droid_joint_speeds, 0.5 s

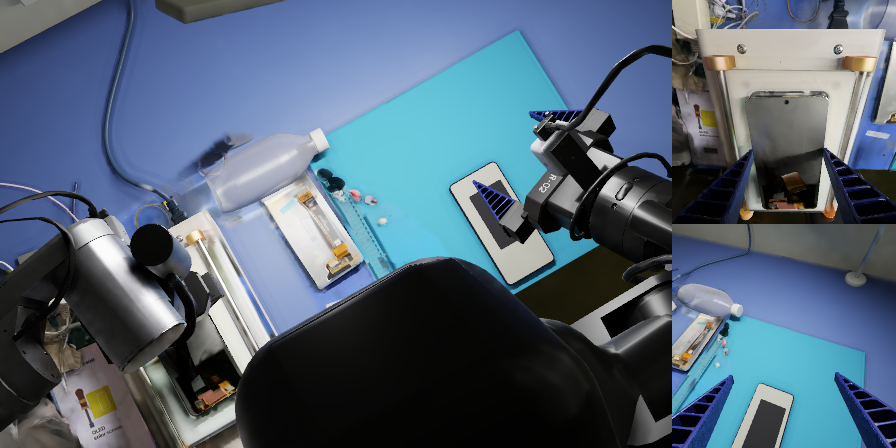R joints 48 -59 3 -133 -18 9 -71, 242 -302 149, 76 27 -59, 36 -93 3, 103. L joints -54 50 -60 -121 64 93 8, 258 126 139, 0 0 -100, 4 -100 0, 71. Camera 122 -6 1163, 14 -8 -99, -49 -87 0

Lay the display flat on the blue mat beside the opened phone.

[-0.17, -0.34, 0.21, -0.12, -0.02, -0.03, -0.05, 0.00, -0.24, -0.27, -0.01, 0.18, 0.11, 0.09, -0.76, 0.42]
